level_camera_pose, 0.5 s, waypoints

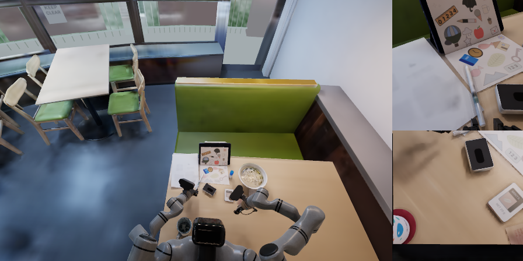R 288 1173 351, -13 98 12, 69 0 72, 33. L 20 1238 503, 33 75 57, 86 1 -51, 27. Camera 1288, 2 76 65, 100 -2 0
R572793338487598512569500572033 L505809376533575557586501449027

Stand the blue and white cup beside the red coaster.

R572793338487598512569500572034 L511816388535574557585500448028
